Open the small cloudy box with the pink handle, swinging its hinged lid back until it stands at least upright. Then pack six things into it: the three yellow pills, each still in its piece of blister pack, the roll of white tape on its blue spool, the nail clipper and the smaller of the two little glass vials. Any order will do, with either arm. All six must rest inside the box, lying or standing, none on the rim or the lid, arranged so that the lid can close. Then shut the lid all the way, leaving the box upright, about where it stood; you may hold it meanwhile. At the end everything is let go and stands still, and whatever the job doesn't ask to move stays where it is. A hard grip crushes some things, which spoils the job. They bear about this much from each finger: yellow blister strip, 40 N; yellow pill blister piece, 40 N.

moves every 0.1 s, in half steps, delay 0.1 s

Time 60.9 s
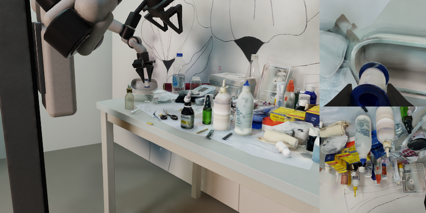C515 R509510498551582528456497590089e452509422 L483577638517598493405518524029e400486621

L496508505499506498500
L498504508499504498500
L497504506499506498500
L497506506
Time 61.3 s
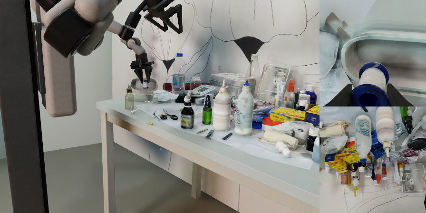C515 R509510498551582528456497590089e452509422 L482578639517598492406519528029e400487622

L497506506499504498500
L499504503
hold
hold
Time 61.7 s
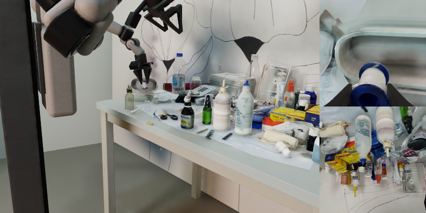C515 R509510498551582528456497590089e452509422 L481579640517598491406519530029e400487622

L504500498
hold
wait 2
L506524494500494500500
L510548490500486500500
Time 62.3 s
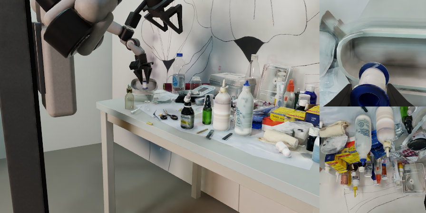C515 R509510498551582528456497590089e452509422 L481580640518598491406520529029e401488622

L509558488498488501500
L506554490499494503500
L505536497
L508520498
